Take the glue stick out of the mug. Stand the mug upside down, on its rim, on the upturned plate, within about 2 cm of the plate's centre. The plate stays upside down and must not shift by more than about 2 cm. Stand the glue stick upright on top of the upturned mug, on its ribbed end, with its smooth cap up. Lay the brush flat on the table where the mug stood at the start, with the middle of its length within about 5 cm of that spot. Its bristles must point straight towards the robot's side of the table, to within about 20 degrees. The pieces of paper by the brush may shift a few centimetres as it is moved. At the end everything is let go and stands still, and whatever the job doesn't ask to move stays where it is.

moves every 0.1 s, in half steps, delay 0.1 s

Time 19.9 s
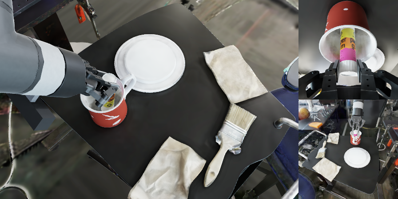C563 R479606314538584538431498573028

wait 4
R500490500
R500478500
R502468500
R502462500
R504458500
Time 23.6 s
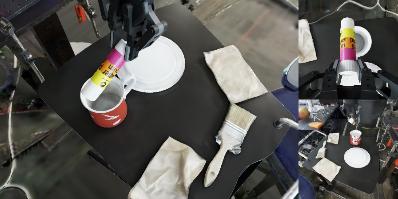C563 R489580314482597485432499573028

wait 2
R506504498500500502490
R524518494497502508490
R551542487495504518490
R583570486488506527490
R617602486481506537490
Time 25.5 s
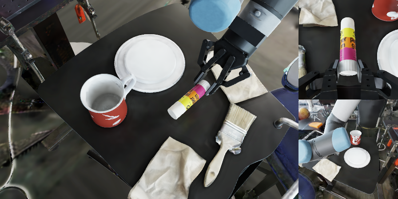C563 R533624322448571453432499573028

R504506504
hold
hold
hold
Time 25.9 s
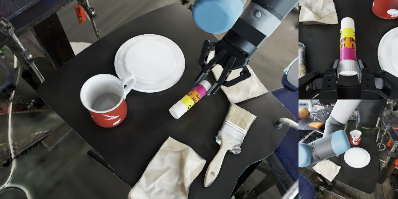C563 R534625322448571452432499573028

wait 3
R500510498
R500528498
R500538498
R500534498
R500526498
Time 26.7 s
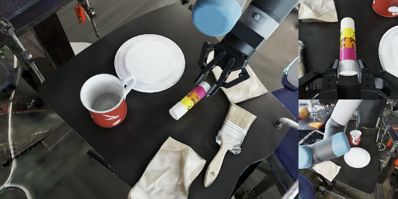C563 R534628323448571452432499573028

R500514498
R500508498
hold
hold
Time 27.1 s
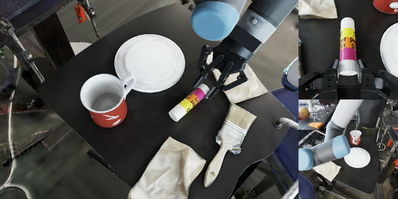C563 R534630323448571452432499573028

hold
R500500498500500500522
R500500500500500500522
R500498500500500500522
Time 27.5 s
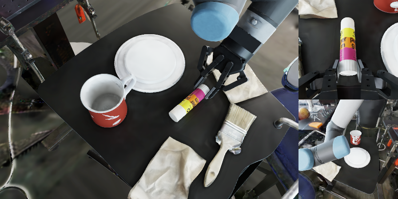C563 R534630322448571452432500573028

R500498500500500500522
R500486500500500500519
R500474500
R500462500
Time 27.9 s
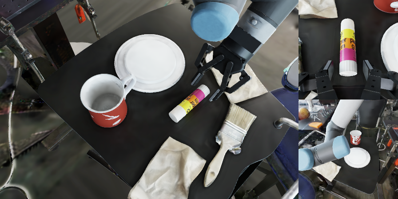C563 R534630322448571452432499573050

R500458500
R500464500
R500474500
R500482500
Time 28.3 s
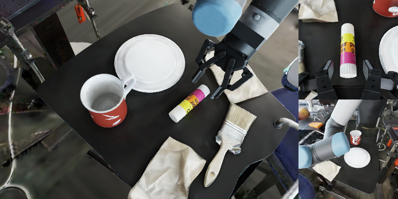C563 R534626322448571452432499573050

R500488500
R500490500
R500494500
hold
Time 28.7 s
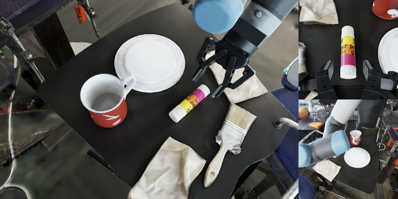C563 R534625322448571452432500573050

hold
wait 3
R488496499
R460480497
R418456494
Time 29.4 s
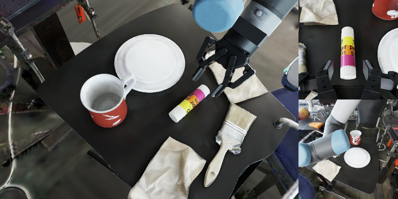C563 R533624322448571452432499573050

R374430496
R332410501
R303400511
R294400520
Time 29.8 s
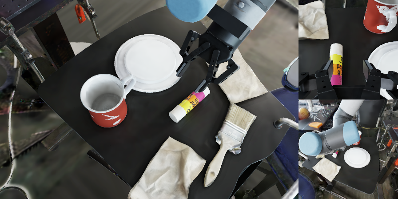C563 R517616322448571452432499573050

R308412527
R346432526
R394456519
R437474512
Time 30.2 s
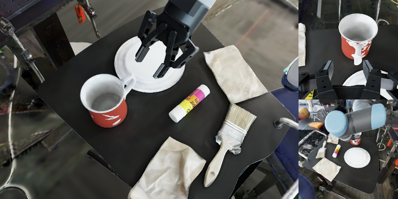C563 R497607324448571452432499573050

R468486506
R486494503
R494496502
hold
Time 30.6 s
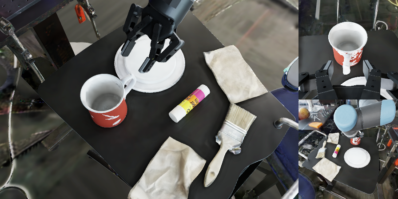C563 R492604326448571452432499573050

hold
hold
hold
hold
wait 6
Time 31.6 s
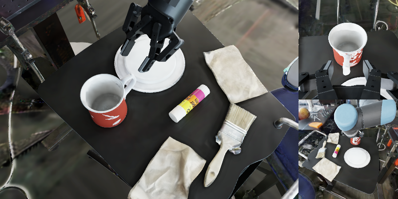C563 R491604325448571452432500573050

R494526494
R481570479500502500500
R474590472
R474580474
R479556483
R485534491
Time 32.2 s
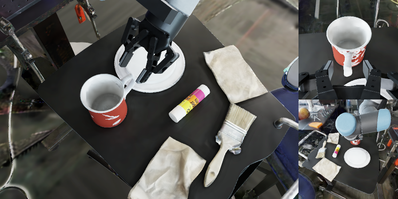C563 R489613322448571452432500574050

R490518495
R492510497
R494504500
R496502500
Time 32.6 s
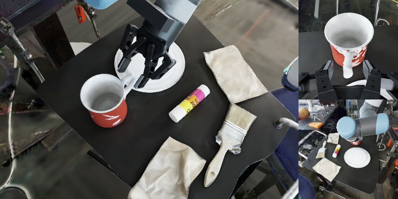C563 R489615322448571452432500574050

hold
hold
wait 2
R500500500500500500460
R500500500500500500460
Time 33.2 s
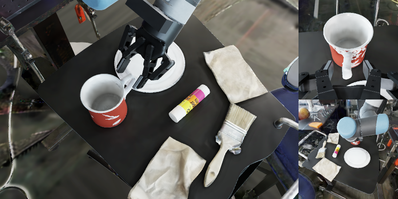C563 R488615322448571452432500574050

R500500500500500500460
hold
R500500500500500500462
R500500500500500500477
